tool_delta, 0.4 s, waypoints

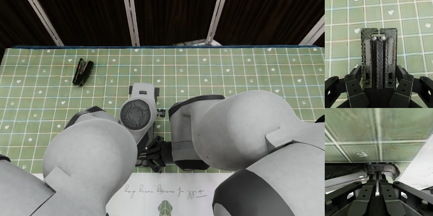R -69 846 164, -76 64 5, -6 1 -100, 1. L -65 809 317, 0 92 39, 100 3 -7, 61. Camera 871, -1 93 38, 100 1 0

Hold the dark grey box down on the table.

R505505500499500501499 L488498459498519497460
